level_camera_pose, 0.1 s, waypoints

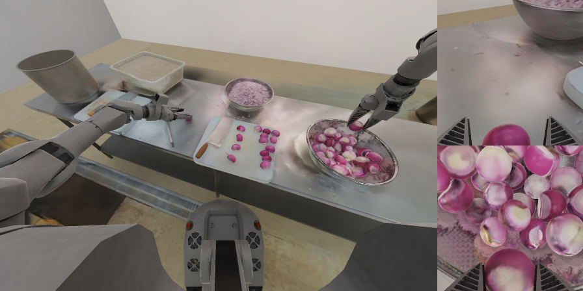R 647 466 448, 23 97 11, -85 14 50, 50. L -204 556 642, 61 54 58, 69 0 -72, 77. Base. Head 0 54. Camera 626, -1 81 58, 100 1 0
R662616362523597511415514550050 L449639410561554558569500428077 B500500500 E500500

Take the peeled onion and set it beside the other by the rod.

R662612361521597510415513550044 L449636410561554558569500428078 E500499
